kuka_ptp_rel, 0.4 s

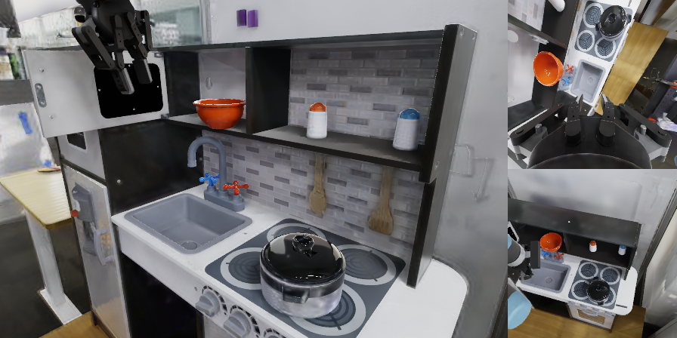R joints -203 -104 111 -112 -82 50, 475 -19 312, 28 3 -96, -91 -30 -28, 38. Camera 189 -477 331, 75 58 -32, 61 -79 0

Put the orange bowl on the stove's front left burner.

PTP_REL {A1 2.60, A2 6.78, A3 -1.06, A4 -12.83, A5 -1.19, A6 15.07}
